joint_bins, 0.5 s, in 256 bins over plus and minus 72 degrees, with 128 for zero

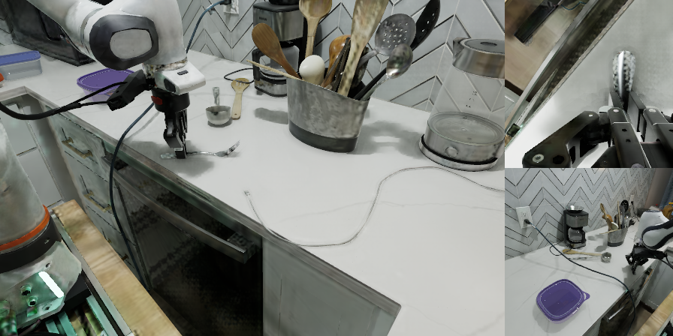R joints -4 -26 5 -164 4 140 39, 345 -1 13, 1 0 -100, 68 73 0, 14. Camera 33 -603 430, 54 61 -58, 74 -67 -2

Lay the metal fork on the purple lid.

128 115 128 135 129 107 129 0
